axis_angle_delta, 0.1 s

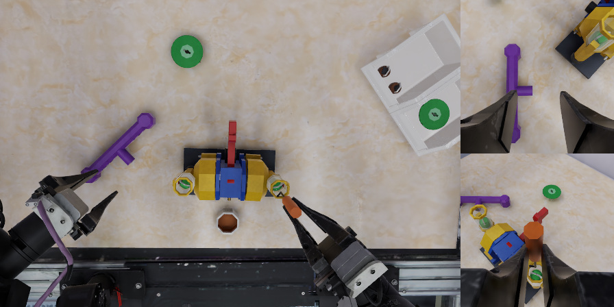R 258 -88 284, 72 67 -19, 68 -73 0, 15. L 281 233 201, 56 -64 -53, -73 -68 4, 48. Camera 401 23 783, -11 -3 -99, 0 -100 3

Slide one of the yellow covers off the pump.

right position: 1.1 -1.6 0.2; rotation: -0.83 0.51 0.23 12.1; gripper: 0.0
left position: -0.2 -2.6 -0.1; rotation: 0.00 -0.02 -1.00 10.7; gripper: 6.2
